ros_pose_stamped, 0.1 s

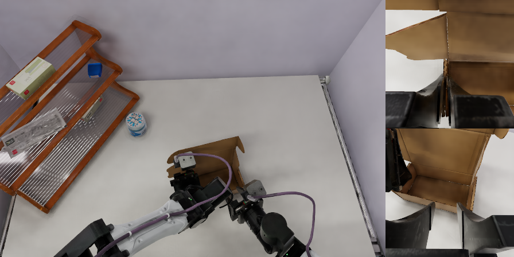R 273 -124 84, 86 45 -25, 47 -88 1, 43. L 313 18 44, 74 19 -65, 25 -97 0, 8. Camera 58 13 918, 46 -3 -89, -4 -100 1
right_pose: {position: {x: 0.2726, y: -0.1240, z: 0.0842}, orientation: {x: -0.766, y: -0.194, z: -0.596, w: 0.143}}
right_gripper: {position: 0.0430}
left_pose: {position: {x: 0.3125, y: 0.0181, z: 0.0438}, orientation: {x: -0.900, y: -0.116, z: -0.417, w: 0.053}}
left_gripper: {position: 0.0078}

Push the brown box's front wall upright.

right_pose: {position: {x: 0.2853, y: -0.1170, z: 0.0813}, orientation: {x: -0.763, y: -0.194, z: -0.598, w: 0.150}}
right_gripper: {position: 0.0445}
left_pose: {position: {x: 0.3087, y: 0.0201, z: 0.0405}, orientation: {x: -0.904, y: -0.113, z: -0.408, w: 0.059}}
left_gripper: {position: 0.0000}
